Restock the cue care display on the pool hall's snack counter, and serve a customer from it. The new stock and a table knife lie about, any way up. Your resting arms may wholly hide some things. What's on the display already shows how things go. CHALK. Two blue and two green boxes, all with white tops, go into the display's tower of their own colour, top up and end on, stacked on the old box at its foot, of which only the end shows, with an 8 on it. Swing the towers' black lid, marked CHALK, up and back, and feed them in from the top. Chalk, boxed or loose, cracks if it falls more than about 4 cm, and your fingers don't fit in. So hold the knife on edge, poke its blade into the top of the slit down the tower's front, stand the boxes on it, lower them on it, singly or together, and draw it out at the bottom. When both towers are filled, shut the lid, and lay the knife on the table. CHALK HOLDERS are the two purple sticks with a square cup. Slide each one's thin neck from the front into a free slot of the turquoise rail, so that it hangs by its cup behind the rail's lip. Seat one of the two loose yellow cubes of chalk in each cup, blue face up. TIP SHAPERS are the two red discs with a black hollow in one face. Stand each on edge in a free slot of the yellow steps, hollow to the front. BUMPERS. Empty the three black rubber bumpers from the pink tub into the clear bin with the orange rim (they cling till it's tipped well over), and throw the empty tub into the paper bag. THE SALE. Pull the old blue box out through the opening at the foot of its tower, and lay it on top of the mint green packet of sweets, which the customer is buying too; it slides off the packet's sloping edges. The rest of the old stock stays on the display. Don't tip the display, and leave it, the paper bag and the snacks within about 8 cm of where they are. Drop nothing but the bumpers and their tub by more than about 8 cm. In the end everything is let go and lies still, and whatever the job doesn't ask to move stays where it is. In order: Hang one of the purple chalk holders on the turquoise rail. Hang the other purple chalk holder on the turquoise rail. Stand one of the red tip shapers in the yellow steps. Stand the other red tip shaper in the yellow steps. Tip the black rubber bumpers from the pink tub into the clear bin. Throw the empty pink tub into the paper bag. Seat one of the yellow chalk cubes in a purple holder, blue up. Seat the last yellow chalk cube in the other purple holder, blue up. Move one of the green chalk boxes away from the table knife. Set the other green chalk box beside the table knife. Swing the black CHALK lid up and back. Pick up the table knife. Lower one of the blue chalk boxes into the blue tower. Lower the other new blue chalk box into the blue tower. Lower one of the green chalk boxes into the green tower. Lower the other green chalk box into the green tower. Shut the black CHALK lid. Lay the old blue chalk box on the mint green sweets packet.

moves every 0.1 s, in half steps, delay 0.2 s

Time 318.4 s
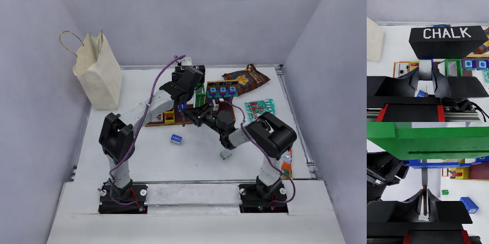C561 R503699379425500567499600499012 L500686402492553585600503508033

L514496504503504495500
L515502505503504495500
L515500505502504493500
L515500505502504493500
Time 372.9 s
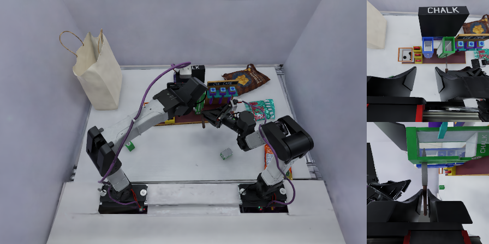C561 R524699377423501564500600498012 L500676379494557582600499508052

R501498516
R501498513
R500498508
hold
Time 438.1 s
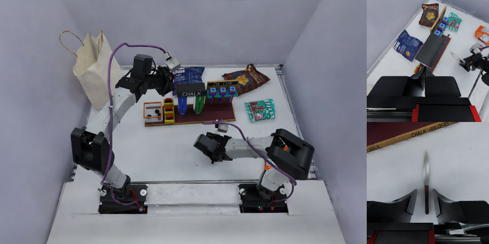C561 R539735350514572568597503477045 L493675394572549549556500417000

R452412551549500516500
R447424558551498516500
R443438562552498513500
R443452562552496510500
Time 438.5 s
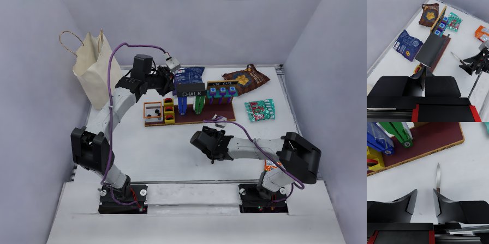C561 R531723356506559580597517481045 L493675394572549549556500417000

R444468558548496503500
R449474554547498498500
R449470556546498497500
R447464561546500497500
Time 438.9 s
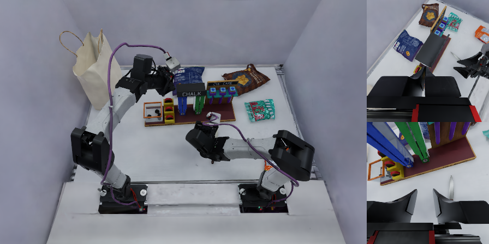C561 R521718365500542591596524489045 L493675394572549549556500417000

R462466545536500498500
R456464550533500498500
R447462558531500499500
R452466554526500499500
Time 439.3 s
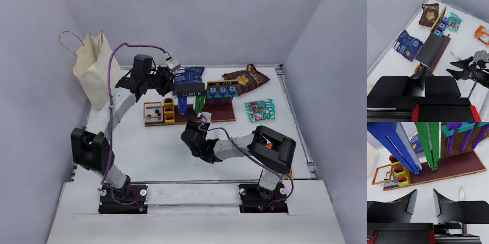C561 R514718372499528596598521495045 L493675394572549549556500417000

R453484558524498494500
R460492563523498493500
R461494561522498494500
R464514559519496491500
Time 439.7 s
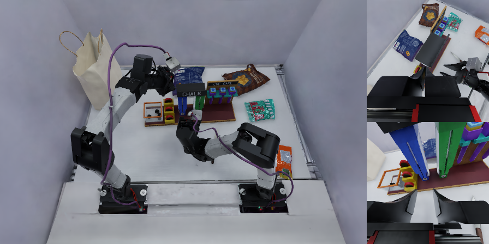C561 R505717380497518598598518500045 L493675394572549549556500417000

R469520552516492491500
R473518545513492494500
R490522531506492492500
R500520518503494492500
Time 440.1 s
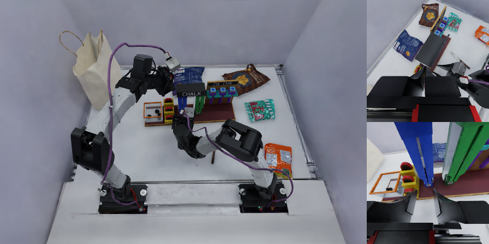C561 R500723388497512599599511502045 L493675394572549549556500417000

R504516510502494493500
R505520509500496494500
R507522507499496493500
R507520507
